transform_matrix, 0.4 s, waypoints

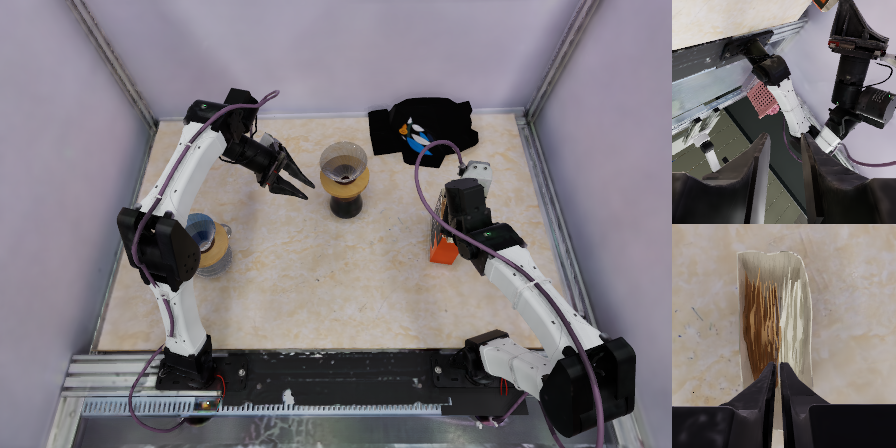R 300 -267 152, 75 -15 -64, -20 -98 0, 6. L 314 58 264, -15 -78 -61, 55 -58 61, 22. Camera -157 -31 955, 49 3 -87, 0 -100 -4
right matrix: 0.627 -0.198 0.753 0.300 -0.125 -0.980 -0.154 -0.267 0.769 0.003 -0.640 0.152; gripper: 0.006
left matrix: 0.824 0.548 -0.146 0.314 0.245 -0.577 -0.779 0.058 -0.511 0.606 -0.610 0.264; gripper: 0.022

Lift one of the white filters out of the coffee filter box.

right matrix: 0.627 -0.197 0.754 0.300 -0.124 -0.980 -0.154 -0.267 0.769 0.003 -0.639 0.152; gripper: 0.005
left matrix: 0.612 0.774 -0.165 0.330 0.319 -0.432 -0.843 0.057 -0.724 0.464 -0.511 0.264
